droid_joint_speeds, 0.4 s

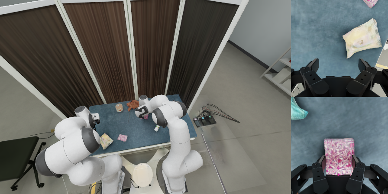R joints 13 35 8 -115 -9 149 90, 556 -30 20, 0 0 -100, -96 30 0, 54. L joints 17 -10 10 -155 3 145 48, 359 436 154, 0 1 -100, -93 -36 0, 85. Camera -124 -23 1151, 65 -3 -76, -6 -100 -1

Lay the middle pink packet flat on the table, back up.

[0.05, -0.46, 0.06, -0.49, 0.06, 0.04, 0.09, 0.47, 0.00, 0.00, 0.00, 0.00, 0.00, 0.00, 0.00, 0.01]
